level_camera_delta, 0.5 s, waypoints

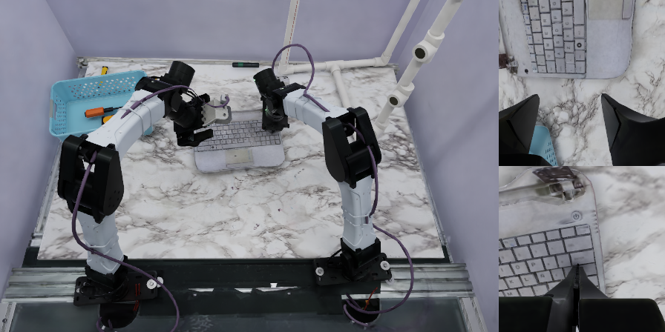R 110 921 647, 3 89 46, 100 -1 -3, 0. L -116 838 569, 45 87 22, 13 18 -98, 70. Camera 964, 4 87 48, 100 -4 0

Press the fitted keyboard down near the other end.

R499518500499500501500 L500467501507500498501
